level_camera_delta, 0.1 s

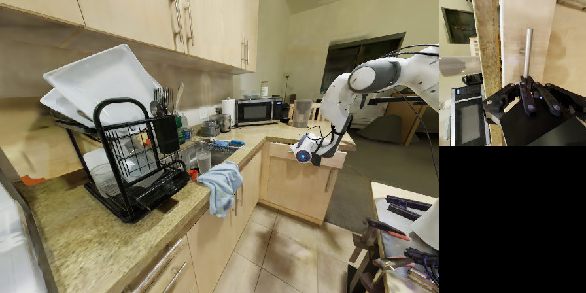R 618 471 964, 50 34 79, -18 94 -29, 11. Camera 382, -2 36 93, 100 5 0

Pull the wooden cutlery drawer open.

R472500453501500500489
